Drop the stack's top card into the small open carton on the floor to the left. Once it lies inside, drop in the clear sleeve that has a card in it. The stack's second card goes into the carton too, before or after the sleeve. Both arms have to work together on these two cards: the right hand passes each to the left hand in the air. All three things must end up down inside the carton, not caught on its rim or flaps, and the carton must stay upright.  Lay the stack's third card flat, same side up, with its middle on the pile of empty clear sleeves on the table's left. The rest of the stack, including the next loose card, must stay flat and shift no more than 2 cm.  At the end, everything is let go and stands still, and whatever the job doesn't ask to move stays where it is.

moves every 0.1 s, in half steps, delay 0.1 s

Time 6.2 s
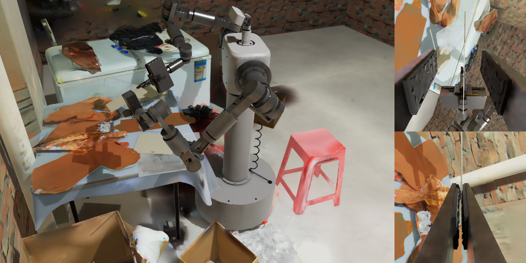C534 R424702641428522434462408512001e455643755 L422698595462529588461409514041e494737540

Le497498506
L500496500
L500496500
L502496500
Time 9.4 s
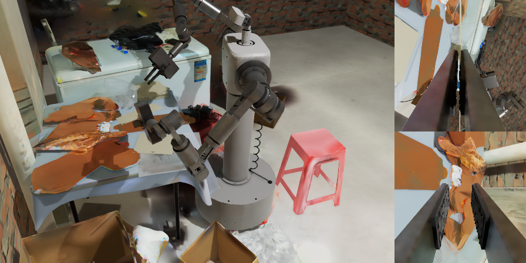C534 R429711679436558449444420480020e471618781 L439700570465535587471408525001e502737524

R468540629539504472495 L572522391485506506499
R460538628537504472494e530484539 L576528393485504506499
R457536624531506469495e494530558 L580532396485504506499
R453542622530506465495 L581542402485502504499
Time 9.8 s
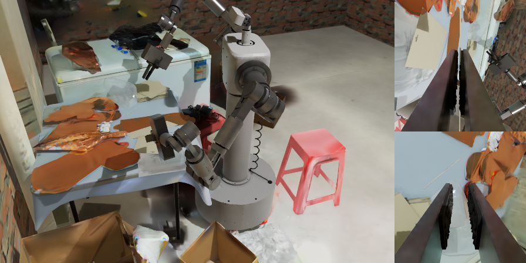C534 R422718705450581469431441458013e482608789 L455706547466543584477410537001e513736509

R453546620530506463500 L582548406486500501499
R449546615528506465500 L584558414486498499499e568514465
R445546615526506465500 L585566421486498499499
R444546613526506467500 L584572429486496497499
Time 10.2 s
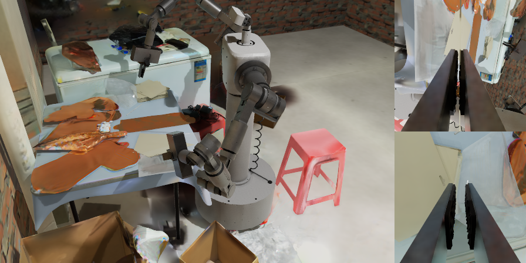C534 R411728730473596491418472449008e474621796 L473717528466551579479414546001e528738500

R446550613525504469500 L585580435487494495499
R463564605519504476493e456574495 L587586443487492495499e612534488
R476576594512504485493e472570517 L586590447487490493499e622534491
R487562567505502494500 L586596451487490491499
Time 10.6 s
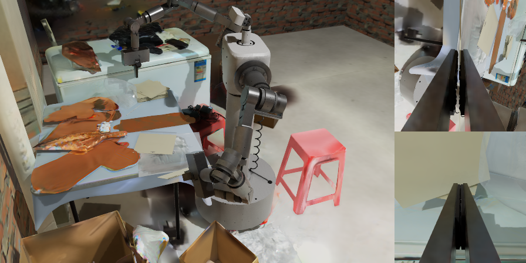C534 R402740752494600505415497448000e464634794 L491734515464560572474420554001e547745498

R493546548 L584596453487490491499
R499526526504502502500 L579598458489488491499e604532523
R501510506506502505500 L578604462489488491499e616530528
R504498496510502505500 L576610466489488491499
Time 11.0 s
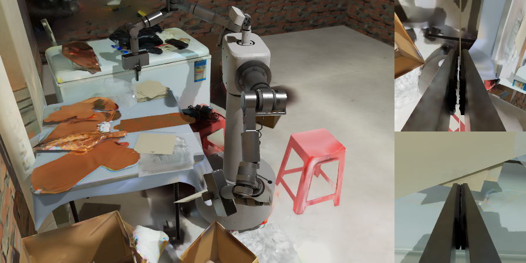C534 R401749761495600508414499448000e463640797 L509754505463569563466427559001e567752502

R509496495513502507500 L571612471489486491499
R507494495511500507500 L567616477489484491499
R502494498508500505500 L560616482491486491499e572528564
L556620488493486491499e563526567
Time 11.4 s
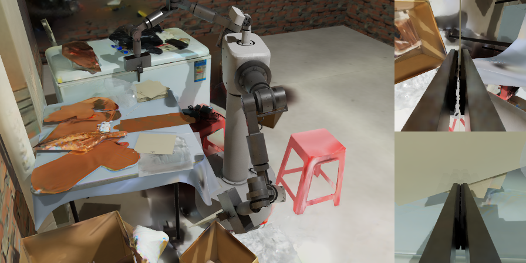C534 R403749759491599514414500448000e463638794 L523778498461576552456435562001e583759513

R500498502 L555622490491484491499
R498498504 L553618492491484491499
R498496504 L549612491493486493499
R498496504 L536584498495490493499
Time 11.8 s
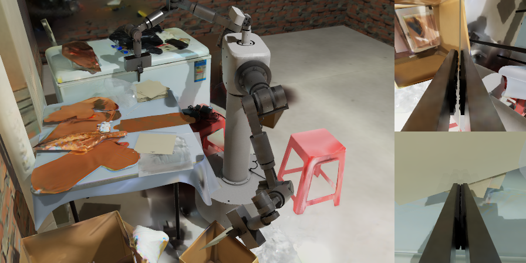C534 R403749759490598515415500448000e463637794 L534804496460581543446442561001e594764527

R498498504 L524554499496492496499
L512528499
L504508500
hold
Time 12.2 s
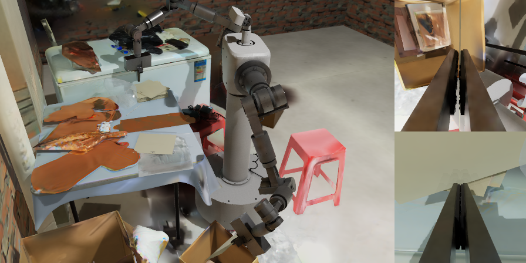C534 R403748760490598516414500448000e463637794 L538814495460583539442444559001e597766534

hold
R484510516492500495500 L493520505494500495499
R468520533485500490500 L489542513491500491499
R475534529487504493500 L482562520487500487499
R486544519490502495500 L475578526484500482499
